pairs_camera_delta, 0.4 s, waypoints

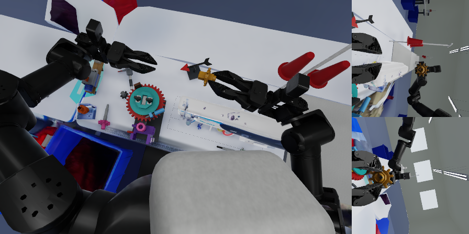R 117 -119 534, -92 -40 2, 37 -84 39, 26. L -85 -193 642, 96 27 3, -25 92 -29, 18. Camera 863, 0 -20 -98

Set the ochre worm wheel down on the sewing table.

R: position x=+0 y=+0 z=+0 rotation rx=+0.0 ry=+0.0 rz=+0.0 grip=-14 | L: position x=+54 y=-43 z=-44 rotation rx=-1.5 ry=+0.7 rz=+1.2 grip=+1
